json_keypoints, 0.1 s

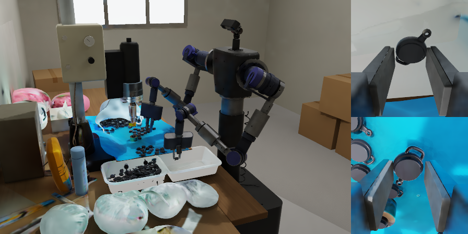R 446 -184 141, 20 13 -97, -57 82 -1, 25. L 366 127 84, -6 -34 -94, 98 -18 0, 26. Camera 935 1678 930, -32 -88 -34, -94 34 0
{"right": {"points": [422.3, -199.2, 257.5, 459.3, -202.3, 141.2, 433.6, -165.4, 140.8]}, "left": {"points": [372.9, 167.4, 196.9, 388.5, 123.1, 84.1, 343.2, 131.3, 84.0]}}

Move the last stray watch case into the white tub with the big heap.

{"right": {"points": [420.7, -200.4, 265.4, 455.1, -198.7, 149.2, 435.5, -170.9, 148.8]}, "left": {"points": [373.2, 172.2, 209.9, 383.3, 128.6, 97.2, 350.1, 134.4, 97.1]}}
